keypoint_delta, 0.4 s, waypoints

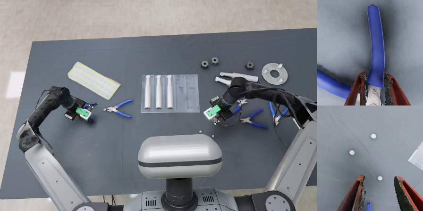R 239 1035 390, -22 97 -14, -54 0 84, 31. L -420 1145 440, 8 100 -5, -49 0 -87, 18. Camera 1165, -2 92 39, 100 2 0

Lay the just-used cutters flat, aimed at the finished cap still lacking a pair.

R500500500503500497498500504 L501503502511500517494500485
